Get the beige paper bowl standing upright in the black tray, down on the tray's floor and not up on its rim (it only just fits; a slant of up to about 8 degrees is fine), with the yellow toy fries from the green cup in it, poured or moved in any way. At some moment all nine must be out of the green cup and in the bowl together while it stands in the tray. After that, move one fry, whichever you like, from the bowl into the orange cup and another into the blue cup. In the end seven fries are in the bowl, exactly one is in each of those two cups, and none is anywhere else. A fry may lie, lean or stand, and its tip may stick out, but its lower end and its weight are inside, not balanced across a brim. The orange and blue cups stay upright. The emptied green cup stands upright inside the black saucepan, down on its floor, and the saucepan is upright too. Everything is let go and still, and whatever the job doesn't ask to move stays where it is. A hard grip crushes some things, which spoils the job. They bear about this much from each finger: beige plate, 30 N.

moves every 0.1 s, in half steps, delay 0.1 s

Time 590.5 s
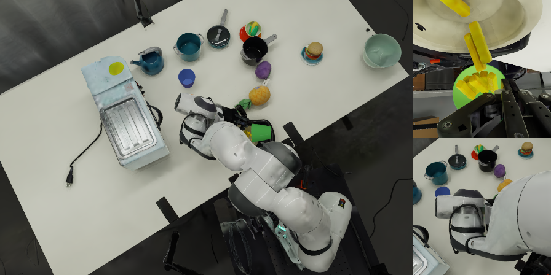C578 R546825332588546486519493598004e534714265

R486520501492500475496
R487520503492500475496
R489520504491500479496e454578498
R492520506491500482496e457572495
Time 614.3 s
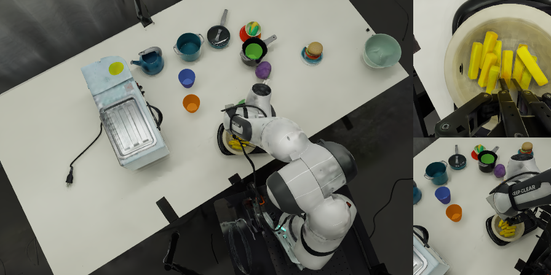C578 R538846323493596472492528596010e559694263

R500486503
R502476507
R500454513501496498490
R502434517501492498490
R486416523504474493490
R473404527506456490490
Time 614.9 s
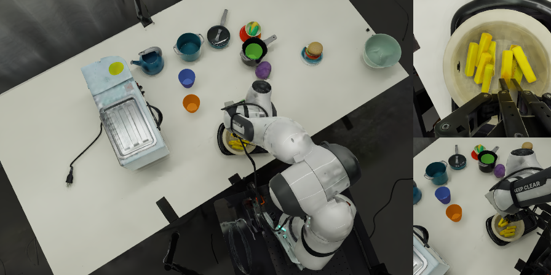C578 R537839327494597474487525596010e561692261

R453400531512438486490
R441402537516426484490
R432416544518418484490
R428430549520414485490
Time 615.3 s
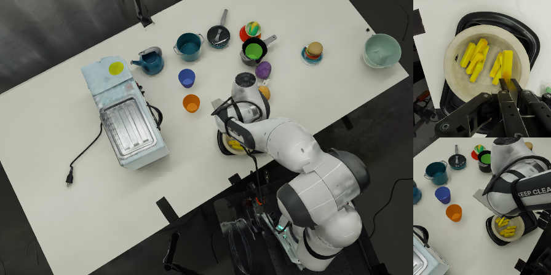C578 R527824333507599484457517589010e563689256

R420454558522412487490
R413472563523410491490
R403490573525408495490
R395504582527408496490
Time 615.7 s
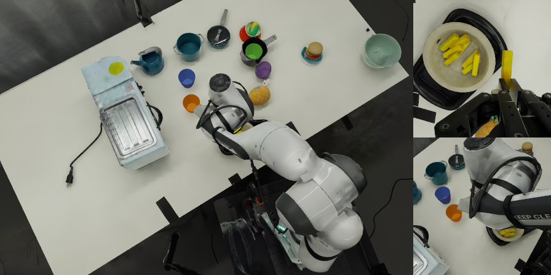C578 R513816340512599502423508563010e561689254

R390516588529408496490
R387520591529406496490
R383522590529406496490
R382522591529406496490
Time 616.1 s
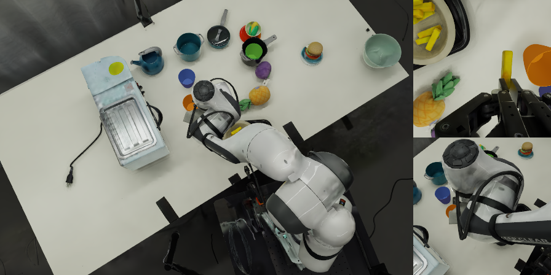C578 R495815351505598522403500523010e555692256

R402520580525422498490
R423520571521436497490
R455520551514458496490
R478518536507474495490
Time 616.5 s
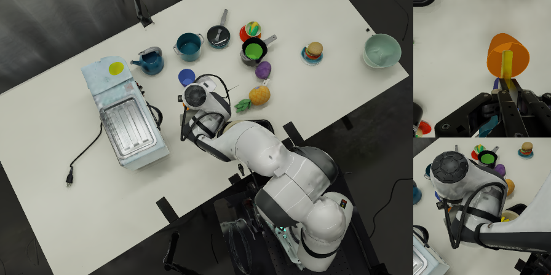C578 R483816359496595532400498493010e550696259

R491516524504484495490
R496514517503490497490
R497514513503492497490
R498516512503492497490
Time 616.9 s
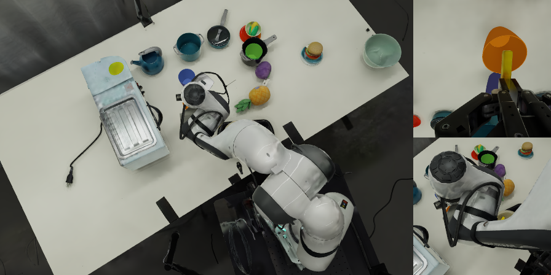C578 R481816361495594533401499487010e549698261

R498516512503494497490
R498512509
R498506506
hold
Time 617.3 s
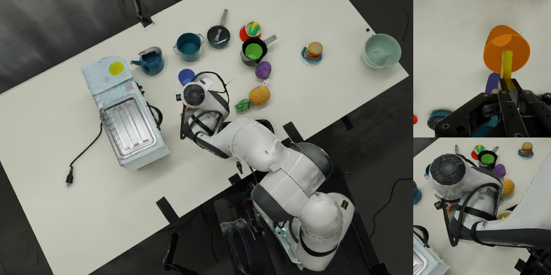C578 R481818362495594534401500484010e548699262

hold
R501496498
R503498497
R503498497
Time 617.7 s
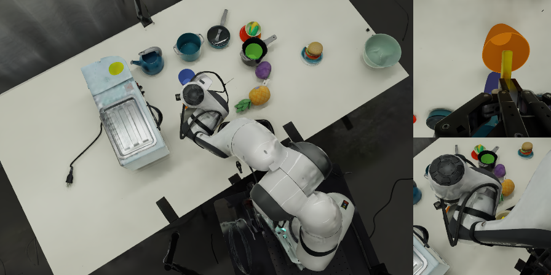C578 R480818363495594534401500484010e548700262

R503498497
R503498497
R503498497
R503498497
R503498497
R503498497
R503498497
R503498497
R503498497
R503498497
R503498497
R500500497
R497502500
R493516502
R489530504
R489544504
R489554504
R489556507
R488548508
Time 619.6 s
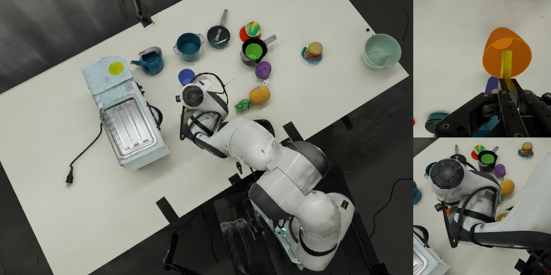C578 R480823362496594534401501483010e547701263

R488540511
R488534511
R488532511
R487532510
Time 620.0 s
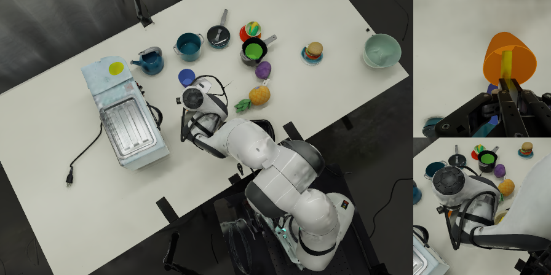C578 R481827362496594534402502483010e545703264

R487528510
R487526510
R485526511
R487522513
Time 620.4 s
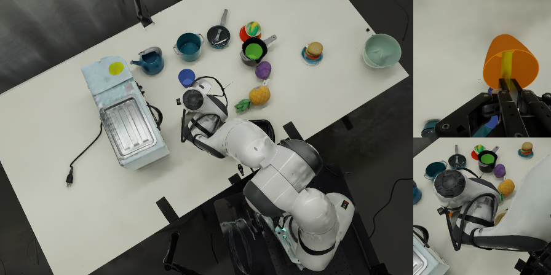C578 R481829362496594534402502483010e544704265

R487520513
R487516513499504504514
R485514511499504504506
R485514511499504504506
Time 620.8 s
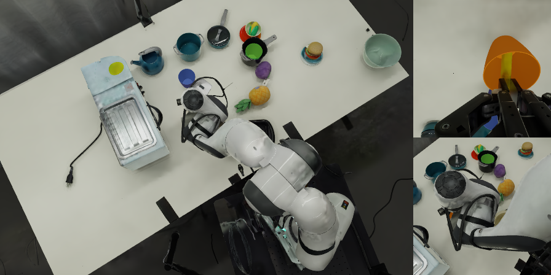C578 R481830362496594534401502483014e544704265

R488512511
R491512508
R493508505
R496502502
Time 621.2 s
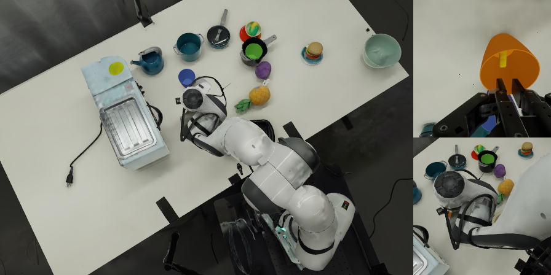C578 R479831363495594533401500484016e543706267

hold
R500496497
R503496497
R503498497
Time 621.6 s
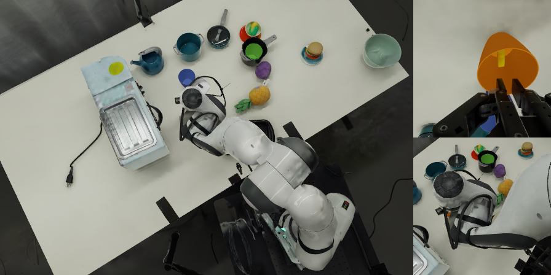C578 R479831364495594533401500485016e543707267

R503498497
R503498497
R503498497
R503498497
R503498497
R503498497
R503498497
R503498497
R503498497
R503498497
R503498497
R503498497
R503498497
R503498497
R504498495
R503500497
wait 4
R500482500
R500464500
R523442485494500498500
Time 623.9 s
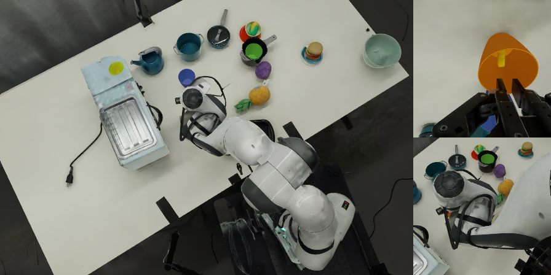C578 R479830364494594534401500484016e544705266

R546430470487500494500
R592442444474500491500
R631460422462500489500
R655484408455500488520
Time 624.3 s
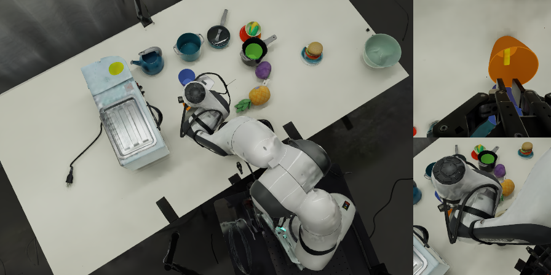C578 R485823359498597526401502484016e550700264

R663500402453502487520
R657516402453502487518
R650528404455502488508
R622530420464502490500
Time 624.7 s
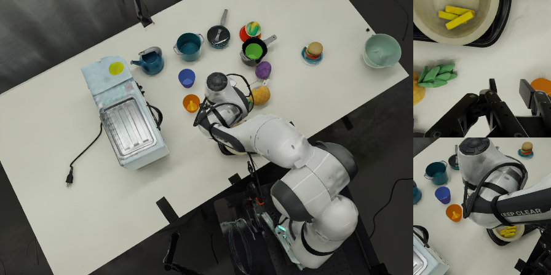C578 R513824343506600498401505484036e561692261

R598528439470502493500
R556516464483502496500
R526504485491502498500
R507498498
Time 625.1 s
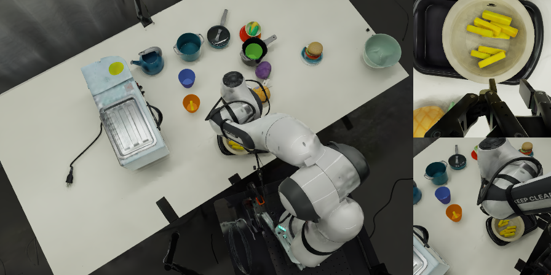C578 R525828335509599486402506483036e565690261

R500494503
R501494506
R502496507
R502496507
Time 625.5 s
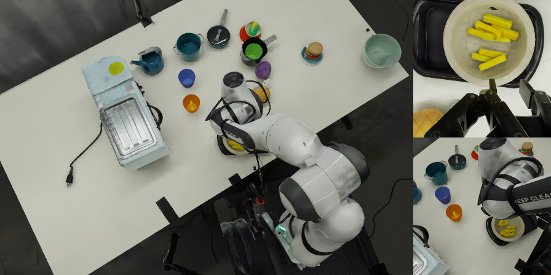C578 R525827335509599485402506482036e565690261

R502498507
R501498506
R499500504
R499500504
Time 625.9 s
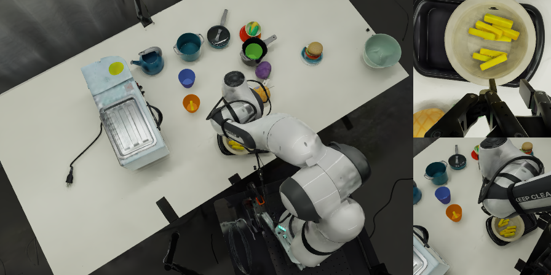C578 R525827335509599485402506483036e566690261

R497500503
hold
hold
hold
hold
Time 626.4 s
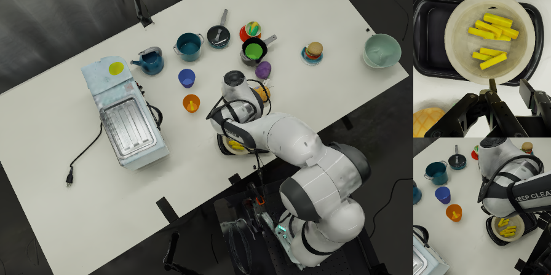C578 R525827336509599485402506484036e566690261

hold
hold
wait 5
R500504500501508498485
R501506498503516500485
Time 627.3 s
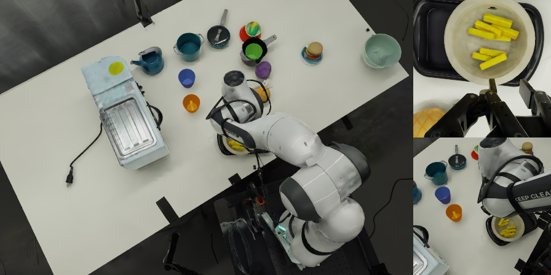C578 R525827335509599485401506484035e565690261

R503510497506530499488
R502512494507540501500
R505516491512548502500
R508518491513552503500
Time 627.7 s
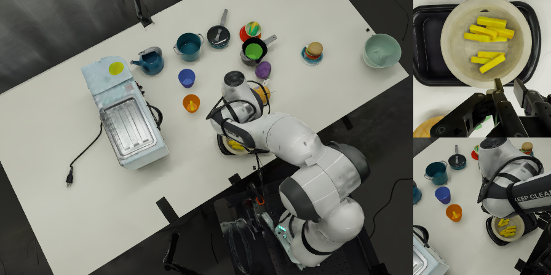C578 R525828335508599485400508499021e565690261

R509518489513552503500
R510516488513554503500
R510512488514554502500
R512510486516554503500
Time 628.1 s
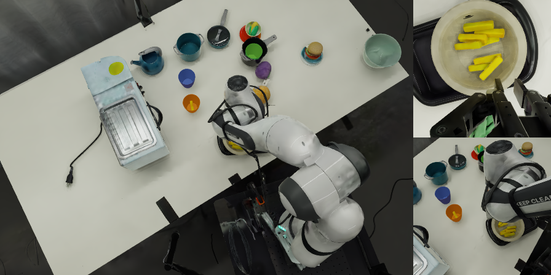C578 R526831334505599488405509530021e565690261

R510508485516554503500
R510506482515554504500
R511504481515554504500
R513502482515554504500
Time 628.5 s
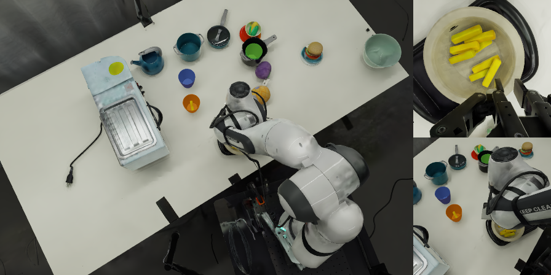C578 R526834333503600492417507555021e564690260

R513502482515554504500
R513502482515554504500
R513512482512546505500
R513520482512538505500
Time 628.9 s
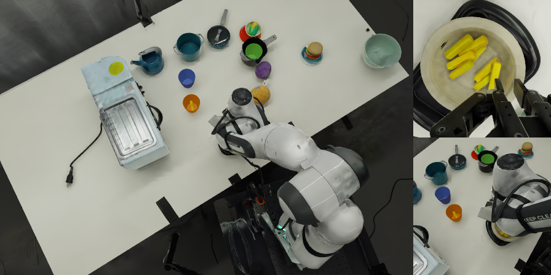C578 R527836332502600496432505573021e564690259

R513526485509524505500
R512530489507512504500
R511530493506506502500
R508528496506502502500
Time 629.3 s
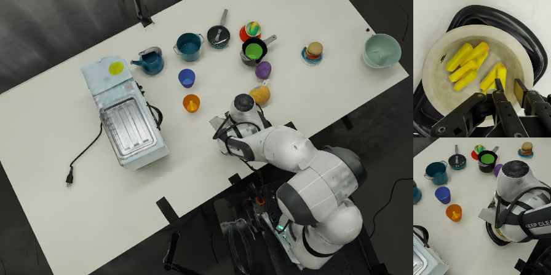C578 R528840329501600497442503582021e563690259

R505524497506502502500
R504522495506500502500
R505520494506498502500
R505518494506498502500
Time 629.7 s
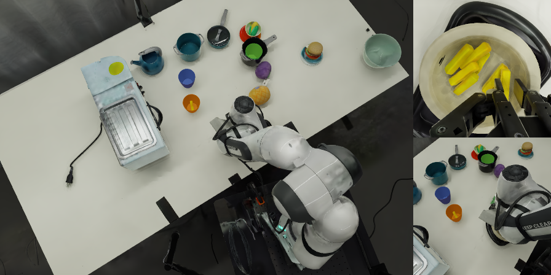C578 R529844329502600497443503582021e561692260

R505516494505498504500
R505510497505498504500
R504506498506496505500
R506502499507496504500
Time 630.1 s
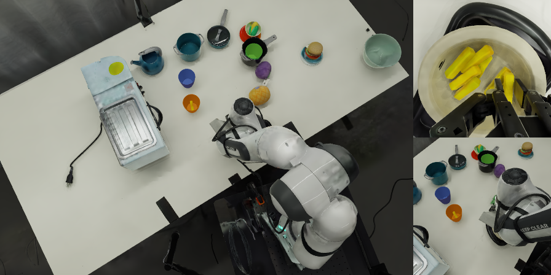C578 R529845328502600497444503583021e560692261

R507500501506496502500
R507500501505496504500
R507500501505496504500
R506500499505496504478
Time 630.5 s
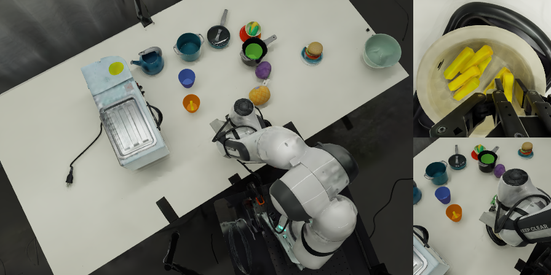C578 R529846329501600499444502583021e560692261

R505498497503498503478
R503496497502498501480
R500496497500500500489
R500496497500500500489
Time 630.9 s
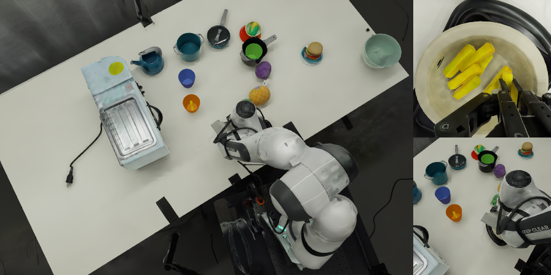C578 R529846329500600500443500582010e560692261

R500496497500500500489
R500496497
R498496499
R500496500
hold
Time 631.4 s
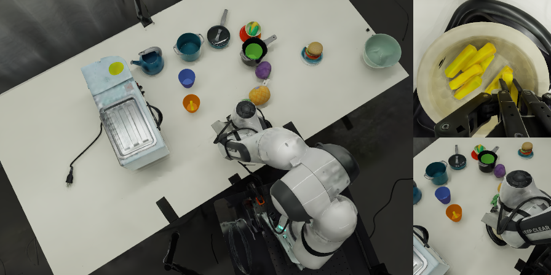C578 R529846328500600500443500582010e560692261

hold
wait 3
R500490500
R500478500
R497454503
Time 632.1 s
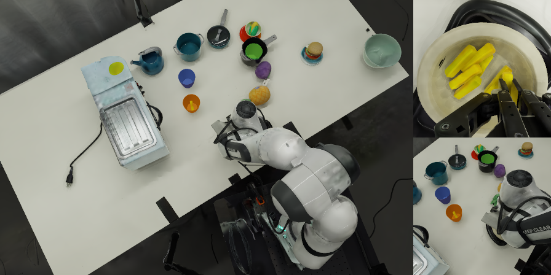C578 R529845328500600500443500582010e561692260

R496436505
R481420520494502501490
R464412537493502502490
R442414563492504504490
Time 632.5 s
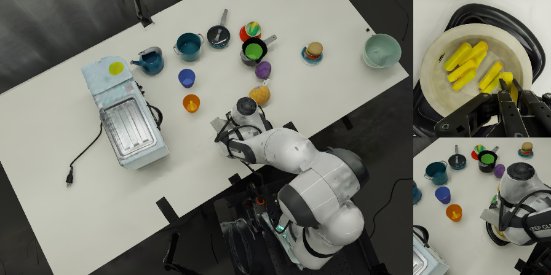C578 R527837330498600501442498581010e564689258

R428420583492504504490
R418440598492504504490
R410458607491504505490
R400486617489504504490
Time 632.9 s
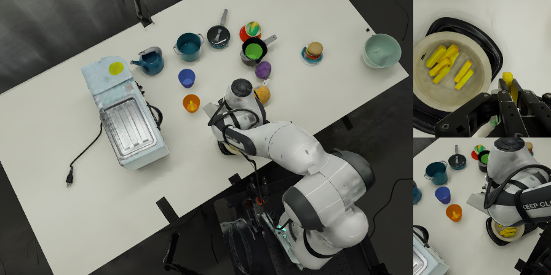C578 R517823341494600499442497581011e565688257

R390510625487502503490
R384526630487500503490
R378534633489498504490
R376536633489498504490
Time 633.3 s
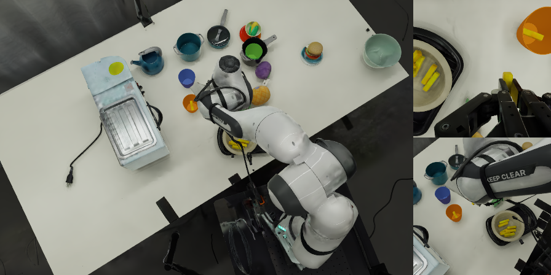C578 R502818359490599497444497582011e557698267

R374534635489498504490
R373532633488498505490
R374532632489498507490
R404532599491500505490
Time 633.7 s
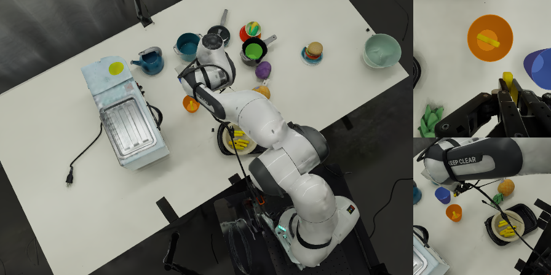C578 R486819376488599493442499582011e549713279

R417530584492502504490
R424526566493502502490
R440522544493502502490
R457524527496502502490
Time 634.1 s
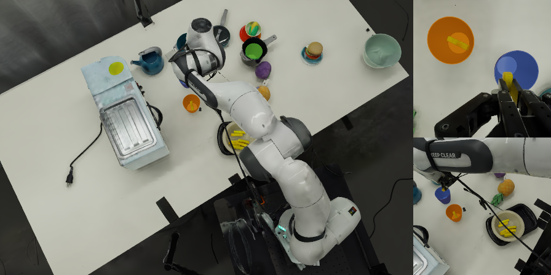C578 R478819387487599492442499581011e545728288

R470528511
R479524500494502501490
R481520495492502501490
R485520493492504501490
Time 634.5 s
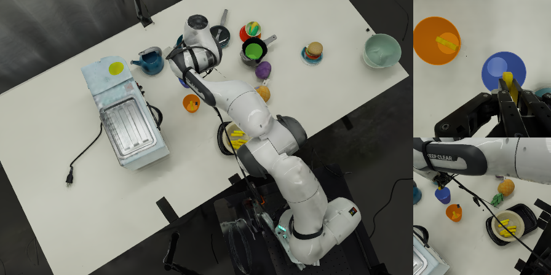C578 R476821389486599492442498581011e545735291

R486516498
R487508503
R489498504
R493490502
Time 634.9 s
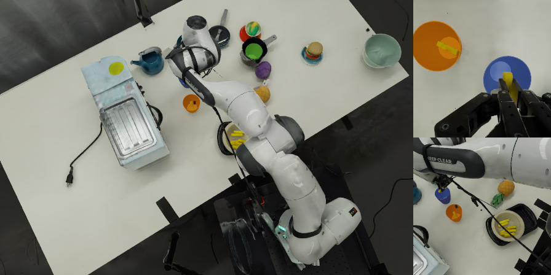C578 R475824388486598489443501582011e544739292

R497490500
R500492500
R503498497
R503500497
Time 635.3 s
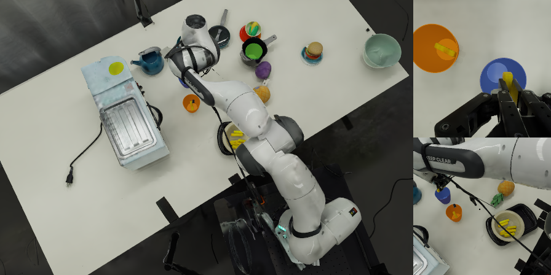C578 R474823389486598490443500582011e544740293

R503500497
R503500497
R503500497
R503500497
R503500497
R503500497
R503500497
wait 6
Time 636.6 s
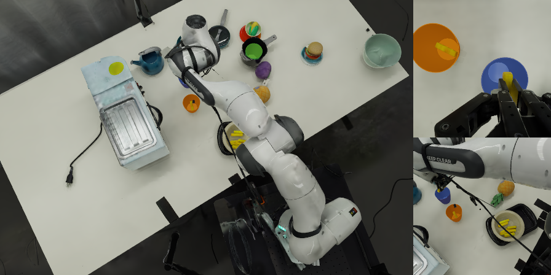C578 R474823388486598489443501582011e544740293

hold
hold
hold
hold
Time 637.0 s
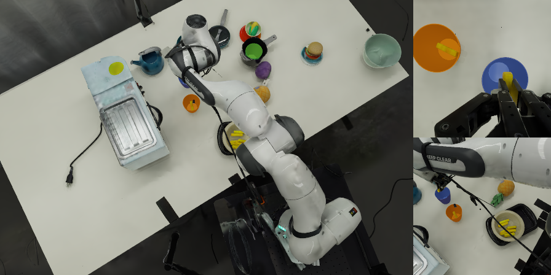C578 R474823388486598489443501582011e544739292

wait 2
R496504502
R492504501
R486516501
R483526502
R486546504
R491562508
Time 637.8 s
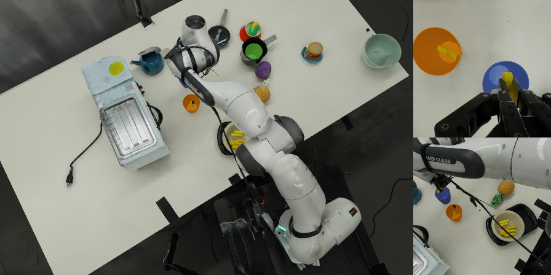C578 R473824387486598488443501582011e544740292

R493558512
R493556515
R493550515
R490544515
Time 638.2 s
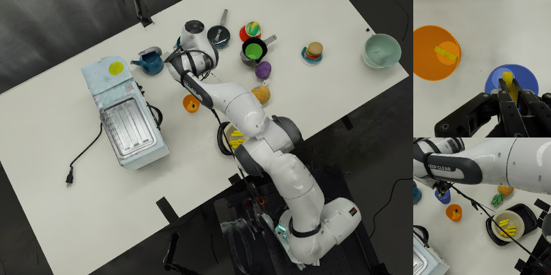C578 R473831386487598487443503582011e543743293

R490536515
R490532515
R490530515
R490530515506500502490
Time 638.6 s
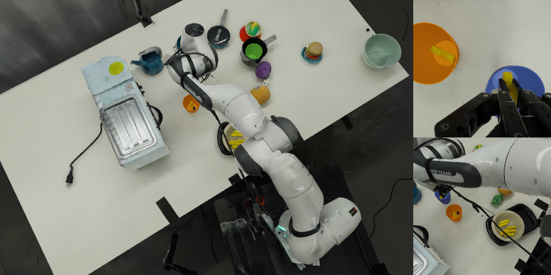C578 R473835386487598487443503582011e543744293

R490530515
R490530515
R491528514
R491524514
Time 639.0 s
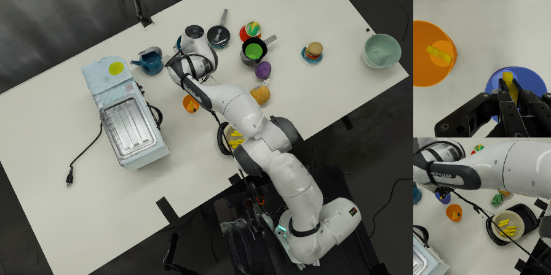C578 R473838386487598488443502582011e543746293

R491518514
R491514514504498501514
R491512514504498501506
R491512514504498501506
